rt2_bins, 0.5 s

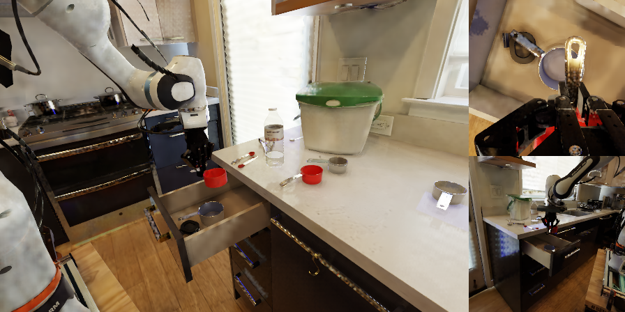R 464 74 27, -3 1 -100, 99 16 -3, 14. Camera 80 -479 372, 64 65 -41, 69 -72 -8

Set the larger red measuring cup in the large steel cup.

0 126 137 123 128 128 126 255
